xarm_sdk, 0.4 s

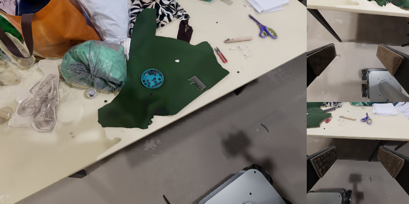R 447 -437 110, 81 0 -59, 0 -100 0, 78. L 438 436 104, 58 -1 -82, 0 -100 1, 78. Base. Camera 495 405 750, 35 -22 -91, -53 -85 0
right.set_servo_cartesian([447.0, -436.6, 109.6, -179.6, -53.8, -0.4])
right.set_gripper_position(850)
left.set_servo_cartesian([438.2, 436.3, 103.9, 179.0, -35.1, 0.7])
left.set_gripper_position(850)
base.move(0.0, 0.0, 0.0)

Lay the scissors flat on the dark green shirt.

right.set_servo_cartesian([447.0, -436.7, 109.6, -179.7, -53.8, -0.4])
left.set_servo_cartesian([438.2, 436.6, 103.9, 178.9, -35.1, 0.7])
base.move(19.3, 5.7, 0.4)
